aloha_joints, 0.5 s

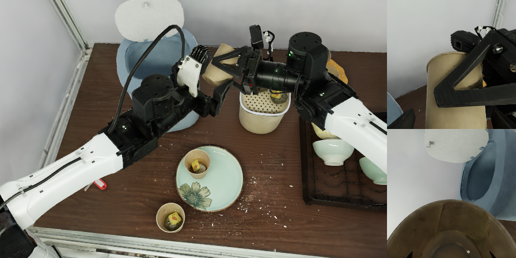R joints 32 113 98 5 -40 68, 430 0 326, 31 94 -14, 22 -21 -95, 64. L joints -45 101 84 8 -5 0, 410 14 327, 76 -63 -16, -64 -77 -1, 80. Camera -2 7 862, 46 8 -89, 4 -100 -7
[-0.789, 1.762, 1.466, 0.143, -0.090, -0.005, 0.85, 0.555, 1.973, 1.719, 0.085, -0.692, 1.192, 0.68]

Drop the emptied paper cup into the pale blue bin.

[-0.790, 1.776, 1.468, 0.148, -0.105, -0.011, 0.86, 0.554, 1.979, 1.725, 0.073, -0.687, 1.196, 0.66]
